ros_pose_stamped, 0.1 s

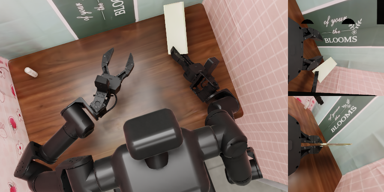R 402 -236 99, 91 28 -30, 7 -82 -57, 8. L 428 -4 216, 80 -56 -21, -57 -82 0, 70. Camera 71 20 1353, 14 -5 -99, -31 -95 0
right_pose: {position: {x: 0.4018, y: -0.2365, z: 0.0994}, orientation: {x: -0.795, y: 0.136, z: -0.529, w: 0.266}}
right_gripper: {position: 0.0083}
left_pose: {position: {x: 0.4280, y: -0.0043, z: 0.2161}, orientation: {x: 0.743, y: -0.234, z: 0.597, w: 0.189}}
left_gripper: {position: 0.0696}

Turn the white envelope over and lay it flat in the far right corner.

right_pose: {position: {x: 0.4002, y: -0.2354, z: 0.0900}, orientation: {x: -0.775, y: 0.215, z: -0.504, w: 0.314}}
right_gripper: {position: 0.0000}
left_pose: {position: {x: 0.4280, y: -0.0043, z: 0.2161}, orientation: {x: 0.743, y: -0.235, z: 0.597, w: 0.190}}
left_gripper: {position: 0.0698}
